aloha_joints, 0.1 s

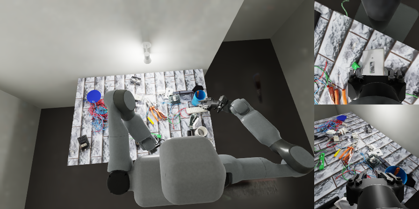R joints -37 -4 -15 110 59 -20 -36, 439 -274 230, 38 56 -74, 83 -55 0, 29. L joints 134 91 -54 -132 -38 37 -1, 204 85 76, 9 -7 -99, -46 88 -10, 67. Camera 53 41 1354, 33 -1 -94, -7 -100 -1
[2.336, 1.590, -0.936, -2.296, -0.659, 0.644, -0.019, 0.75, -0.637, -0.063, -0.263, 1.918, 1.031, -0.341, -0.623, 0.33]

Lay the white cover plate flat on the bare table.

[2.346, 1.597, -0.922, -2.309, -0.383, 0.608, 0.158, 0.56, -0.637, -0.063, -0.263, 1.918, 1.031, -0.341, -0.623, 0.34]
